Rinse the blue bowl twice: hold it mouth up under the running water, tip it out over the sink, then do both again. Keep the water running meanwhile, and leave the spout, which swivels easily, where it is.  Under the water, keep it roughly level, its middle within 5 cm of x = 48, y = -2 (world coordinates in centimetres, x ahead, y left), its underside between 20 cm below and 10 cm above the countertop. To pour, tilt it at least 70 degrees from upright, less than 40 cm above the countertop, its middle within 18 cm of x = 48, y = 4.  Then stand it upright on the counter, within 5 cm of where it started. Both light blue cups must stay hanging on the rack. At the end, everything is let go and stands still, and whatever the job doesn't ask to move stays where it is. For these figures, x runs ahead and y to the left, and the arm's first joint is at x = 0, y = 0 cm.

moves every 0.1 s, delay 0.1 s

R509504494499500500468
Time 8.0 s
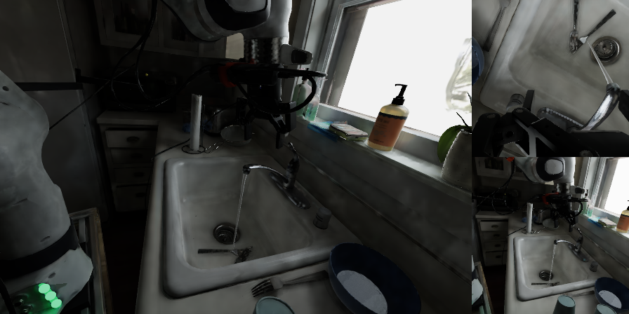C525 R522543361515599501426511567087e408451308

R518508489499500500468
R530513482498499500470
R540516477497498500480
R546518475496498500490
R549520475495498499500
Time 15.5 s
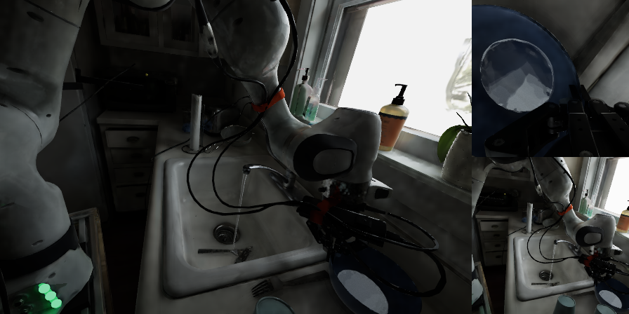C525 R570598333514598490423517561004e462467330

R445461522499482501495
R436466519499480501495
R438474512500482501495
R438480508500481501495
R440484507500479500495
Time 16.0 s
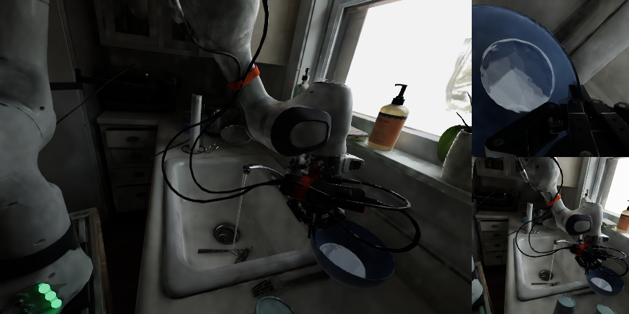C525 R555589340515599492412517543004e450459327

R449487505500482499495
R448489506500481499495
R447490506500479499495
R455491505500482499495
R453492506501481499495
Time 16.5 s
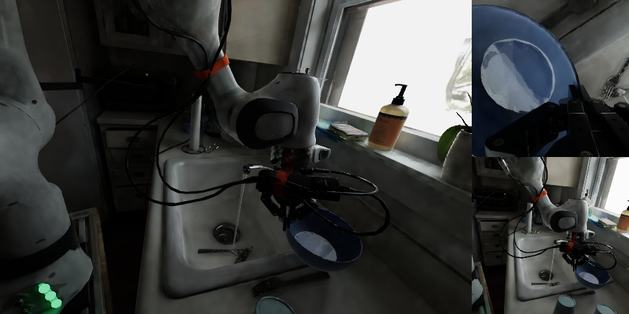C525 R539588343515599495404516522004e439454323

R450494507501479498495
R458494506501483498495
R455496508501482498495
R452498511501479498495
R459498509501482498495
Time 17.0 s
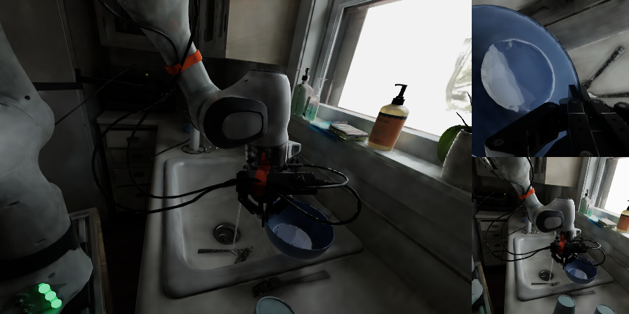C525 R526588345516599499401516501004e430452319

R457502513501482499495
R456504515501482498495
R458505516501482498495
R458508522501484498495
R459510526501485499495
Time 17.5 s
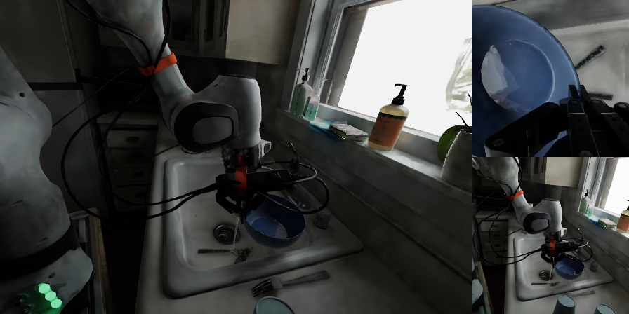C525 R513592350516599502403516481004e424451317

R460511529501486499495
R464510533501488499495
R470508533501490498495
R475507531501493498495
R480506527501496499495
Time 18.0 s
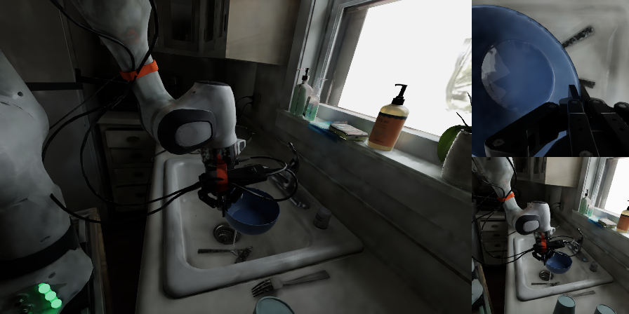C525 R502597362516599505407517467004e423451318

R485505519
R489504516
R491503514
R492502514
R493501514500499499495
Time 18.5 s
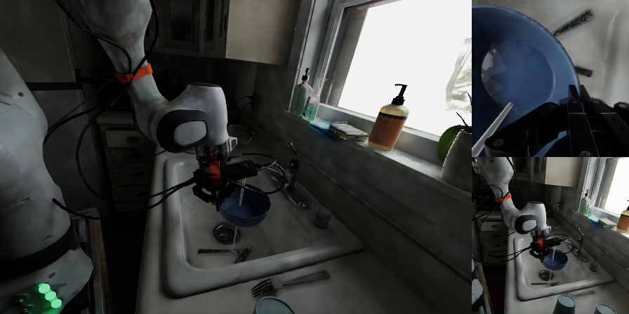C525 R498598367515599506408516466004e424451320

R494501514
R495501514
R496501514
R497500512
R498500509
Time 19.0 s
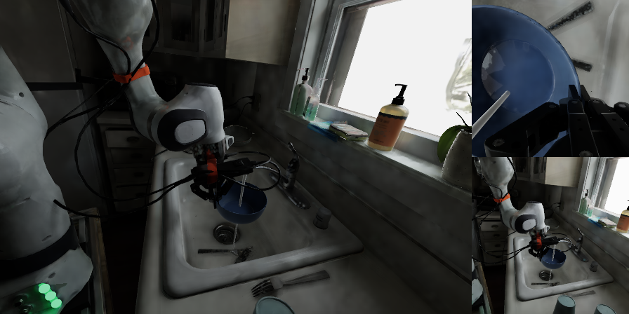C525 R496599371516599505408517465004e424451322

R499500507
R499500505
R499499505
R499499505
R499499504
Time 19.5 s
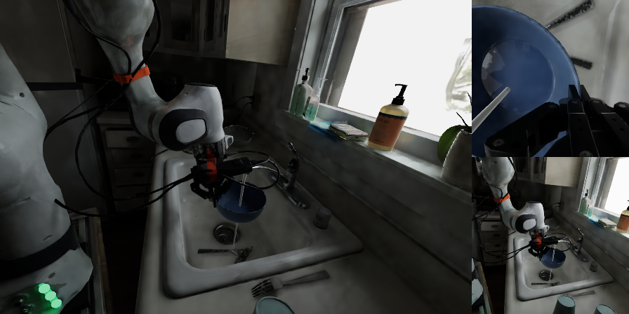C525 R496599372516599505408517465004e425451322

hold
hold
hold
R501500498
hold
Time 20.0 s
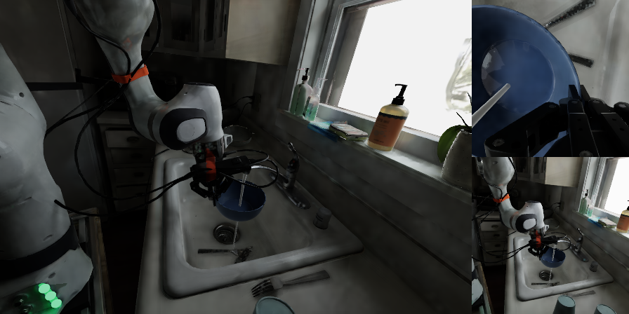C525 R495599373516598506408517465004e425451322

hold
hold
hold
R497496490499500503495
R494491479498500507495
R491481469495500514495
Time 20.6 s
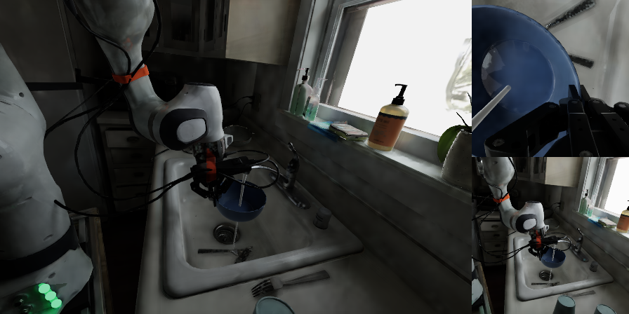C525 R496599371515599505408516465004e424451321

R488470465493500521495
R488461471493500524495
R489457479494500526495
R490458486494500527495
R491461491494499528495
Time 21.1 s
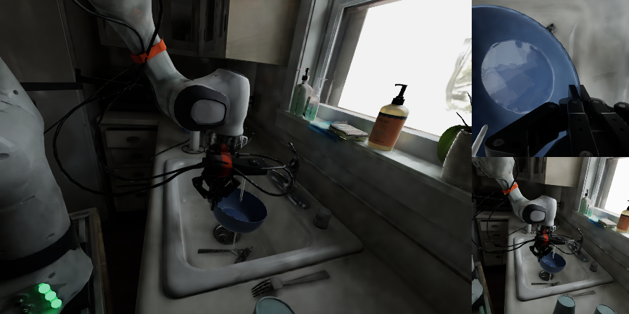C525 R494589358489599492406487467004e422451316

R494465495494499529495
R497470499493500530495
R501474502493500531495
R504477505493500531495
R507478507493500531495
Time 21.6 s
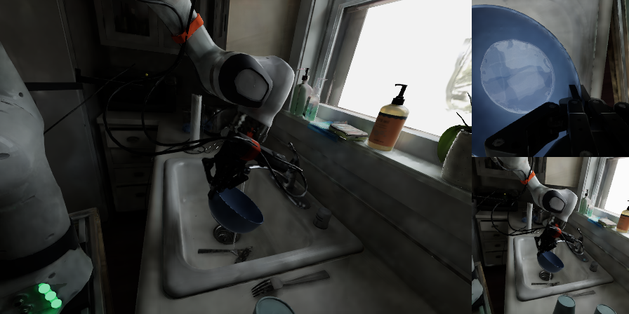C525 R494576353458589482415454472004e431453322

R508479509493500532495
R510479510494501532495
R512480511495501532495
R514481512495502532495
R515482513495502532495
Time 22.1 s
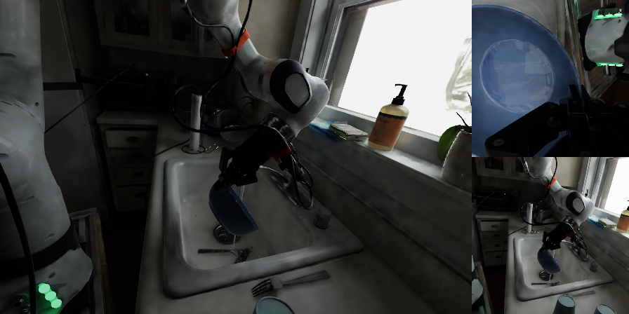C525 R497570352432567471435426481004e450462336

R516483515496503533495
R517485516496503533495
R516487517498503530495
R515490517499503526495
R512491516501503521495
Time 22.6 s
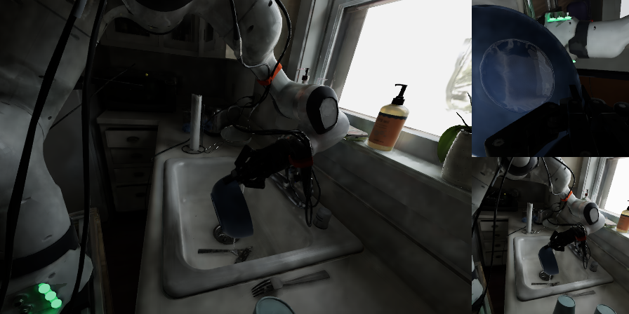C525 R502566353414538466462408493004e467478347

R509490515503503517495
R505489514505503512495
R502488513506503509495
R498488511507503505495
R494488510508502503495
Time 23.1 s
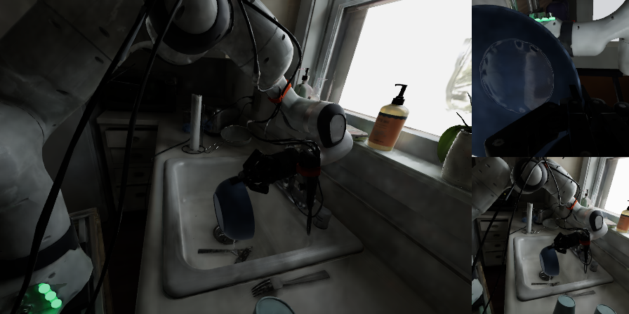C525 R505567354411529465470405496004e474487350

R490490508510502498495
R486492507511502494495
R481495505513502487495
R474496504514501482495
R468497503515501479495
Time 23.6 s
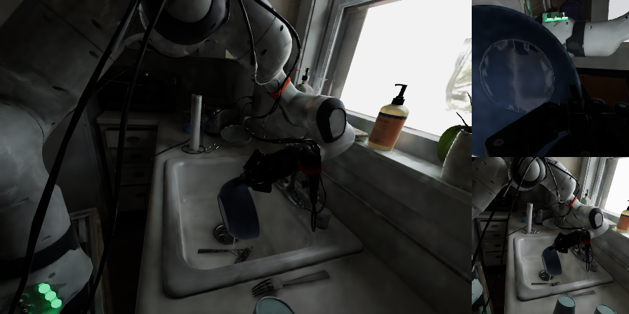C525 R507569355416543467458410490004e469481347

R463498501514500477495
R461501499514500477495
R461504498513500476495
R462508497513500476495
R464511498513499476495
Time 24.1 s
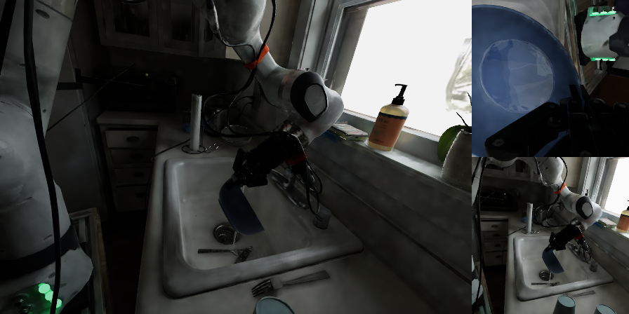C525 R502573356434571474432429479004e452463338

R466513499512499475495
R468515501512499475495
R470516503512499475495
R472518505512499474495
R474519507512499474495
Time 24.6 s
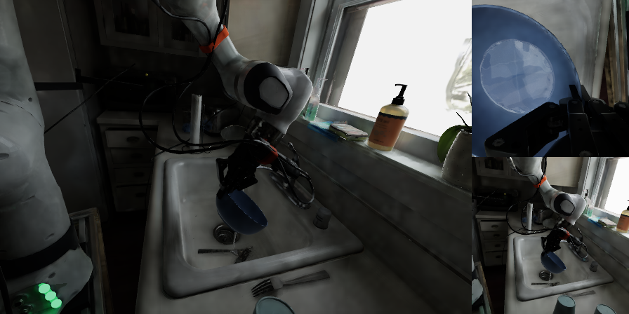C525 R498581357461591484414458470004e435454326

R476520509512498474495
R479521512511498474495
R483523515511499474495
R486522518510499476495
R489520519509499480495
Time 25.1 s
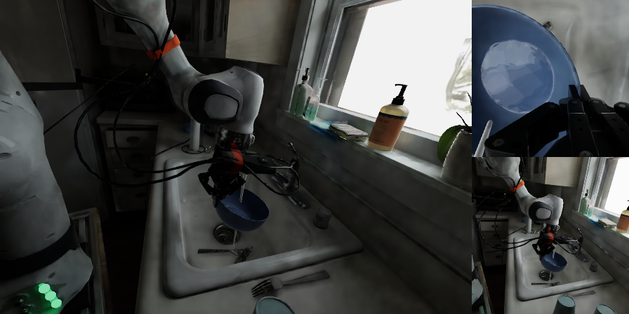C525 R496592362494600496406493465004e423451318

R491516518508499484495
R493509513506500489495
R495506511504500492495
R497505510503500494495
R499505510502501495495
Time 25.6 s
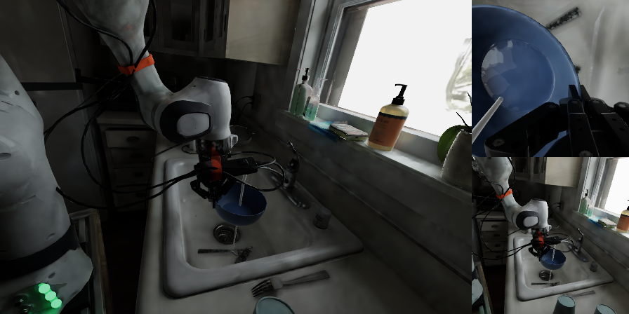C525 R495596368510599504407511464004e422451318

R499506508501501496495
R499506507501501497495
R500506505501501497495
R500506504501500497495
R500505503
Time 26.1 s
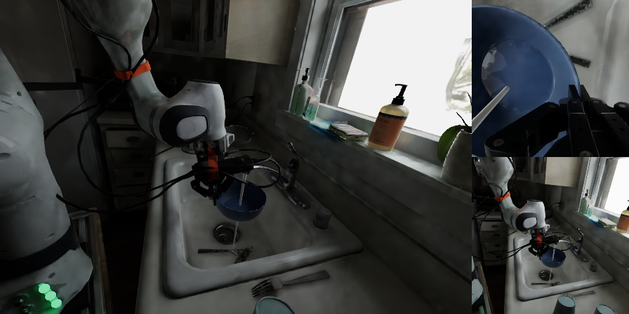C525 R496597372515599506408516464004e424451321

R499504500
R499503499
R499502497
R499501497
R499501497
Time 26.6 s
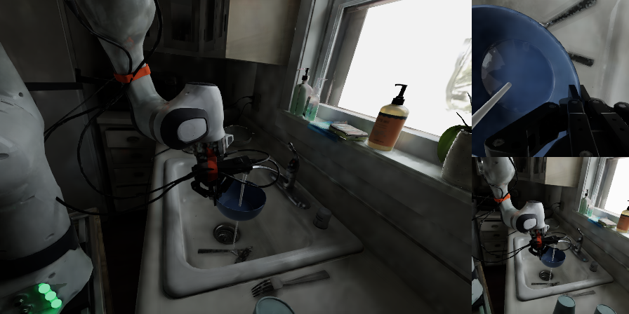C525 R496598373516599506408517464004e425451322

R499500497
R499500497
R499501498
R499500499
R499500499
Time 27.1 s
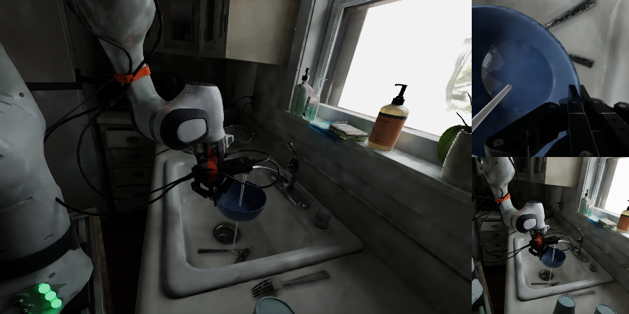C525 R496599373516599506408517465004e425451322

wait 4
R497495490499501502495
R494491481498501505495
R491482471495501513495
R489472465493500519495
R490463471493500523495
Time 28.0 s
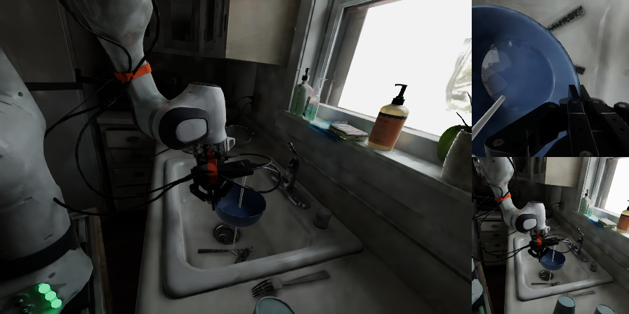C525 R494596363505600498406504466004e423451319

R491459481494499525495
R492460490495499526495
R494463495495499527495
R496467499495499528495
R499470501494499528495
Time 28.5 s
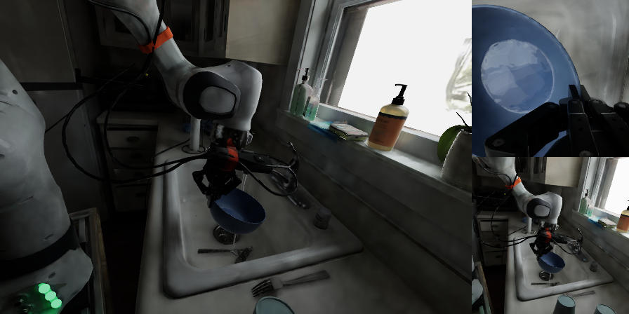C525 R493584355480597489408477469004e422451316

R502474504494499529495
R505476507494499530495
R508478509494500530495
R510479510494500530495
R512480511494500530495
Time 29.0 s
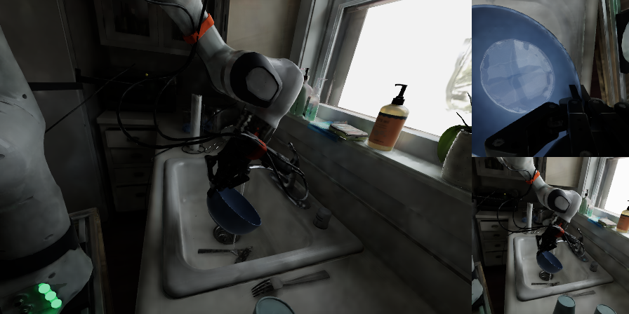C525 R493575352451585480419447474004e434454325

R513481512494500531495
R515481514494500531495
R516482515495501531495
R518484516495501530495
R519484517496501530495
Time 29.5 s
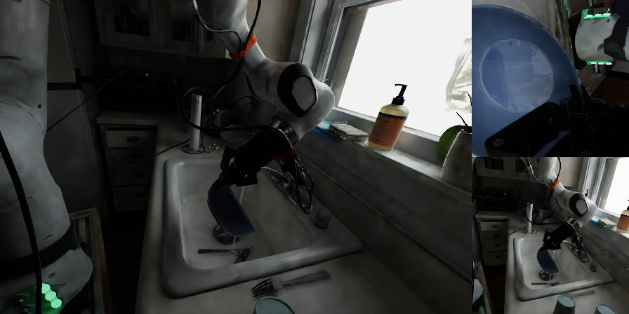C525 R497568352427562471440422483004e452463337

R518487517497501528495
R516489518498501524495
R514490518499501522495
R511490518500501518495
R510489518500502517495
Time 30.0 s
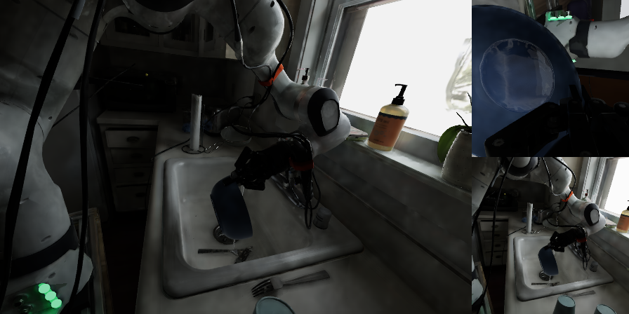C525 R502566353414538467462408492004e469478346

R509489518500502517495
R507489517502502515495
R505492516503501511495
R503493515504501508495
R501491514504501507495
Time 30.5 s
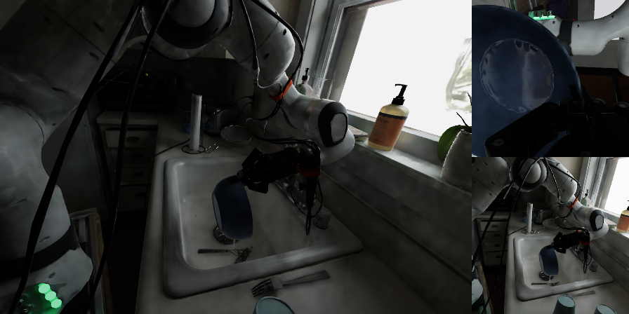C525 R504566354410529467471405495004e474486348

R499490514505501506495
R498490513505501506495
R498493510504501504495
R499496506502501503495
R499499503
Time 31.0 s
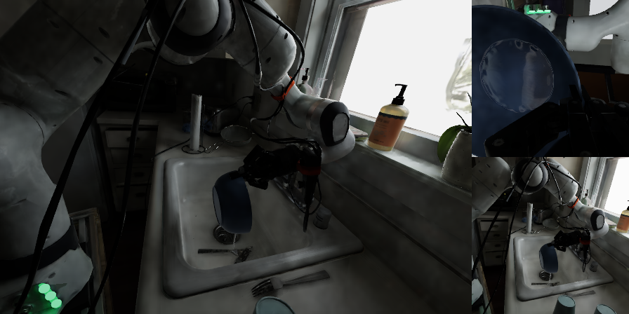C525 R504564357409527468475404492004e476488349

hold
hold
hold
hold
hold
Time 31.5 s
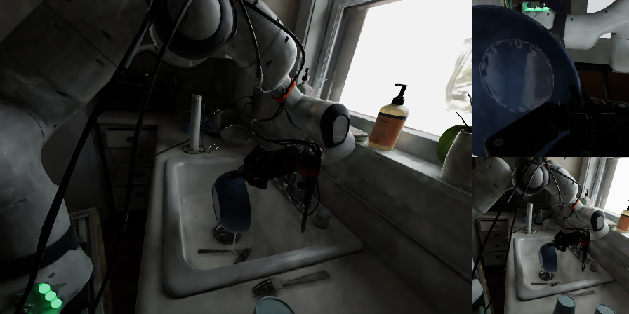C525 R504564357409526469476403492004e475487348

hold
R498499498501500496495
R496499497502501492495
R493501494505502485495
R489502490507503478495
R485501488508504474495
R481499487508504472495
R479501487507505471495
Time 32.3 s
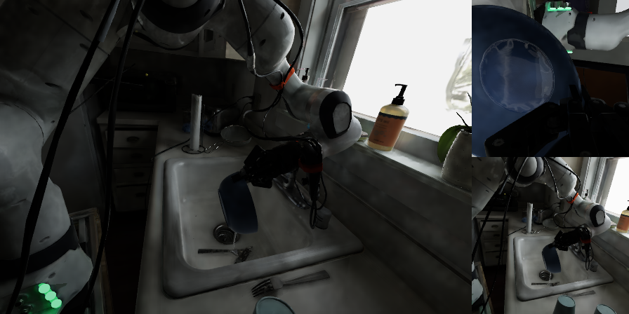C525 R506565355415547474456412485004e468477344

R478504487506505471495
R480508486506506471495
R482511485505506471495
R486513485504507471495
R490514484504507471495
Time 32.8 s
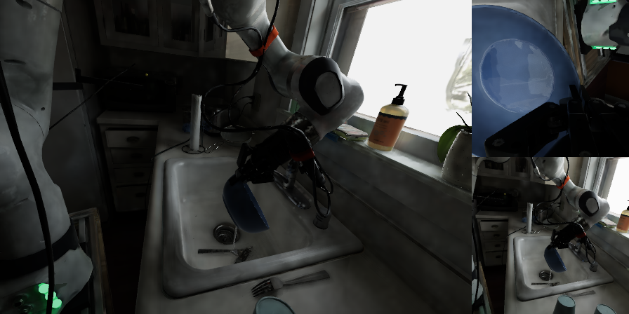C525 R505567352433573487428432484004e451461333

R495514485503508471495
R498514485502508471495
R503514486501509472495
R506515488501510472495
R512515489500511472495
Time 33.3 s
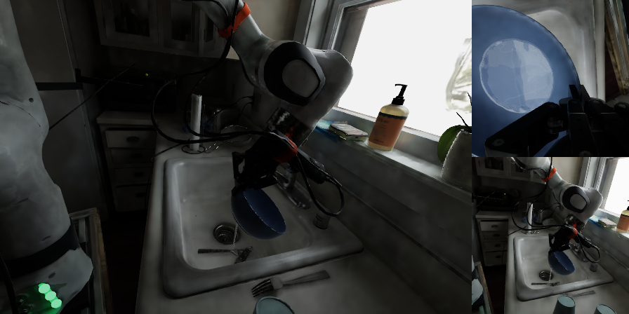C525 R509572349459591497409459492004e436454323

R516515489500512473495
R522515489499513474495
R527514489498514475495
R533514490497516476495
R537514491496517477495
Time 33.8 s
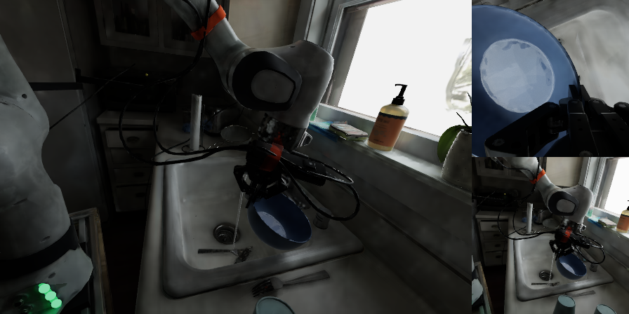C525 R520578346487599501402487511004e430452318

R541512492496517480495
R544512492495517483495
R538512494496513487495
R541512494495513489495
R546511494495513490495
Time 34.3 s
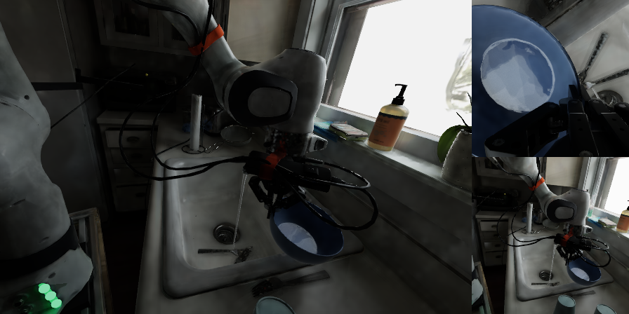C525 R533581343504600499406505534004e434453320

R550510494495514491495
R553511492495513492495
R555512489495513493495
R556513487495513494495
R544511490496509495495
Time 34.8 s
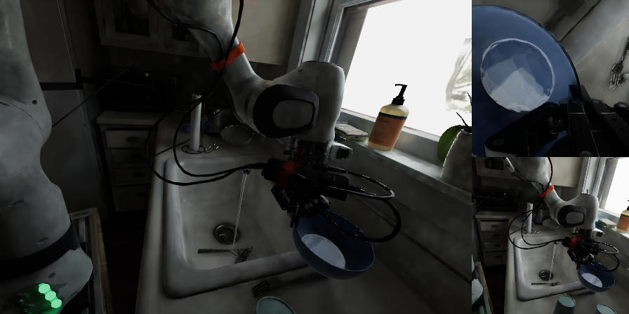C525 R549584339510599494415512551004e444456325

R542514489497507495495
R541517488498507496495
R541517488498507496495
R536516490499506496495
R530518493499504496495
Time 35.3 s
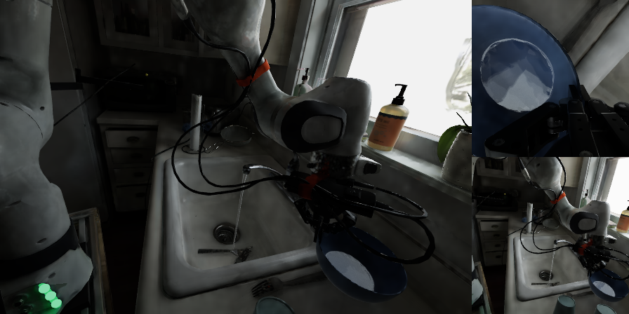C525 R562589333511599490421515560004e454462329

R523519496499503497495
R518519498500502497495
R515517499500501497495
R513514500500500496495
R511509501500499496495
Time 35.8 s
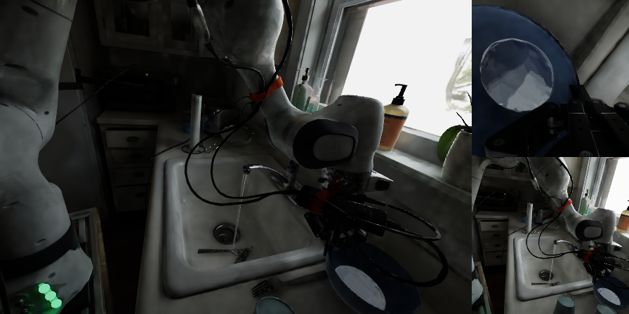C525 R567595331510599488424516563004e461466331

R509508502500499497495
R508508503501499497495
R507509503501499497495
R507510503501499497495
R506508504501498497495
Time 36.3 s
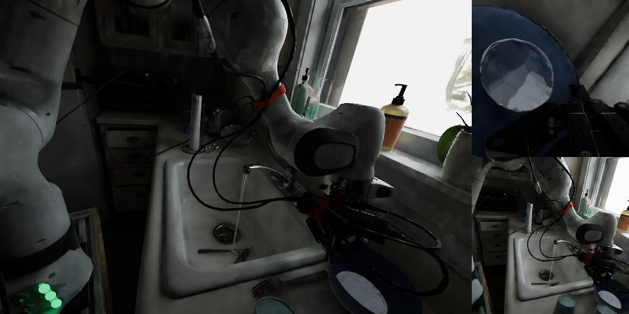C525 R568598330510599488424516563004e463468332

R506505505501498497495
R506502505501498497495
R505502505501498497495
R505502505501498497495
R505502506501498497495
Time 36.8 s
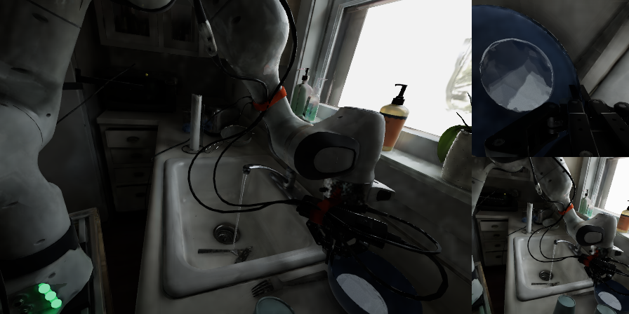C525 R568599330511599488425516564004e464469332

R503502505500498498495
R501501503
hold
hold
hold
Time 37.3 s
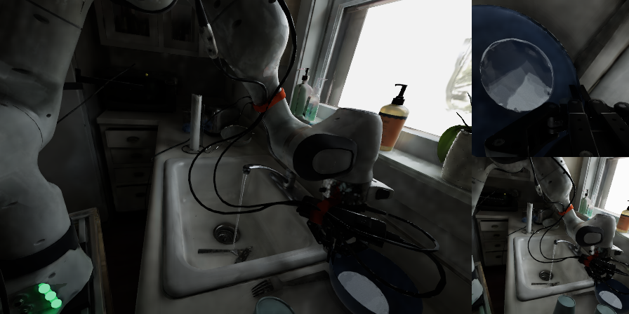C525 R570599331513598489424517563004e464469332

hold
hold
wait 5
R498500499500499500540
R498500499500499500540
R498499500500500500540
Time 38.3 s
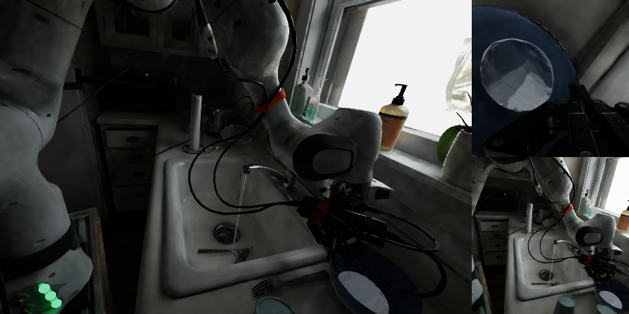C525 R569599331513598489424517562015e464469332

R499497500500500500540
R499487501500500500540
R498478502500500500540
R495461504500500500540
R491448505500500500537
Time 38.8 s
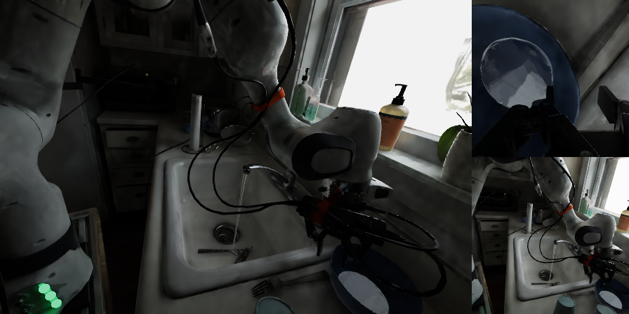C525 R570597332515598489423518562060e462467332

R487440505500501501528
R484437504500502502518
R485454502499502502509
R487472499499502502500
R489488498499503502500
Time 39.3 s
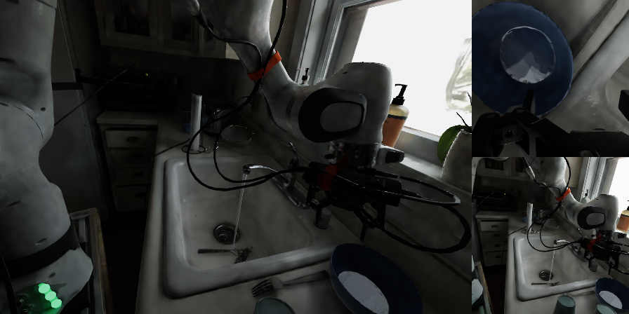C525 R569578334516598490423518560087e454461329

R491497497498503503500
R493499497498503503500
R494498497498503502500
R497497498
R498496498
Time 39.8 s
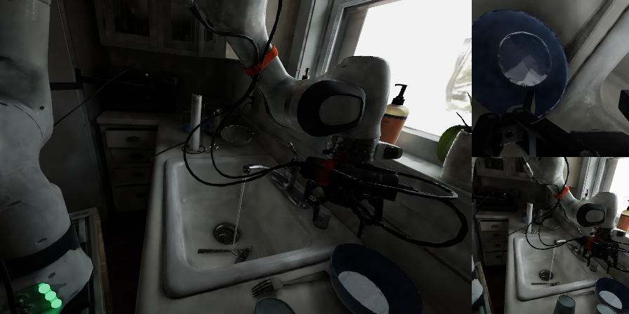C525 R566578333514598489423518562087e452460328

R499496499
R500496500
R501497500
hold
hold
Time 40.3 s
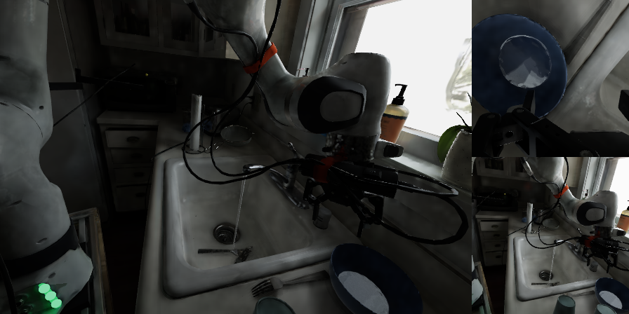C525 R566577333514598488424518563087e452460328

hold
hold
hold
hold
hold
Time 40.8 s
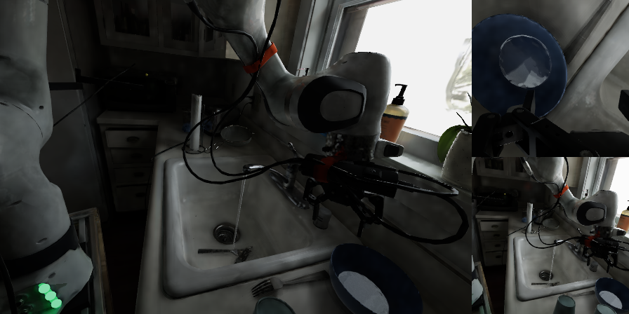C525 R566577333514598488424518563087e452460328

hold
hold
hold
hold
hold
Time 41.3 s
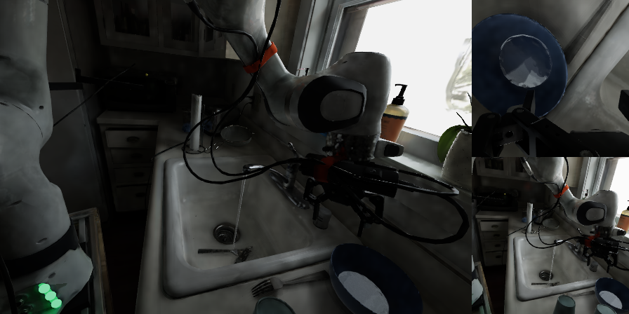C525 R566577333514598488424518563087e452460328

hold
hold
hold
hold
hold
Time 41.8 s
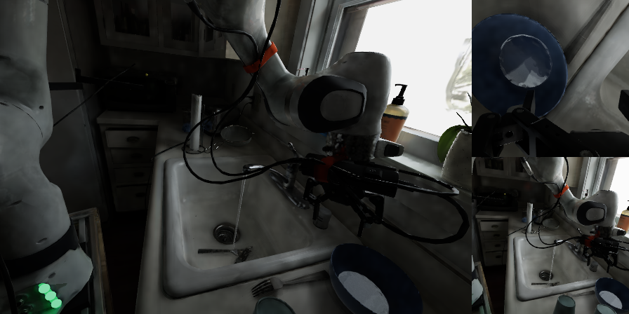C525 R566577333514598488424518563087e452460328

done
